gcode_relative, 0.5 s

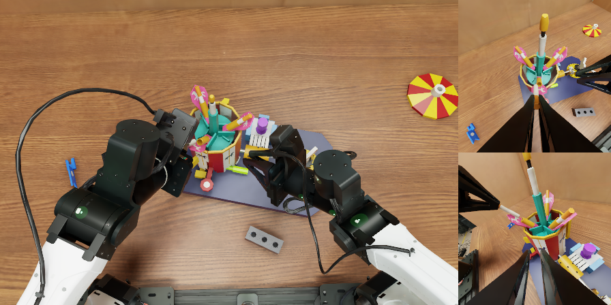R 260 -9 186, 52 78 -35, 73 -62 -29, 17. L 266 116 242, 63 -35 -70, -51 -86 -2, 8. Camera 30 36 886, 33 -1 -94, -2 -100 0

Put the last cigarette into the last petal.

T1 G91 G1 X0.0 Y0.0 Z0.0 A0.0 B0.0 C0.0 S16.8
T2 G91 G1 X2.8 Y-2.2 Z-4.3 A0.3 B0.2 C0.0 S0.0
